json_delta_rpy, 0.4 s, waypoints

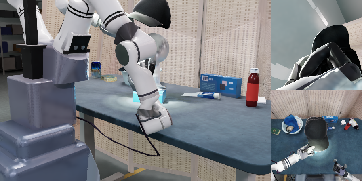R 252 -236 233, 51 -4 86, 48 84 -25, 62, tips -10 85 134, -19 137 152, -24 77 90, -37 79 78, -57 77 76. L 355 -28 391, 29 -72 63, 61 -37 -70, 0, tips 2 100 106, 21 106 139, 24 78 82, 34 88 69, 51 86 60. Camera -539 -940 333, 70 68 -21, 70 -71 0

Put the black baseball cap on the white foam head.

{"right": {"position": {"x": 0.0, "y": 0.1, "z": -0.4}, "rotation": {"roll": 0.0, "pitch": 0.2, "yaw": -0.3}, "grip": 0.69, "thumb": {"thumb_x": 0.0, "thumb_y": 0.3, "thumb_z": -0.3}, "index": {"index_x": 0.0, "index_y": -0.4, "index_z": 0.0}}, "left": {"position": {"x": 3.1, "y": 4.4, "z": -12.9}, "rotation": {"roll": 0.2, "pitch": -1.3, "yaw": 0.7}, "thumb": {"thumb_x": 0.0, "thumb_y": 0.0, "thumb_z": 0.1}, "index": {"index_x": 0.0, "index_y": -0.1, "index_z": 0.0}, "middle": {"middle_x": -0.2, "middle_y": 0.1, "middle_z": -0.3}}}
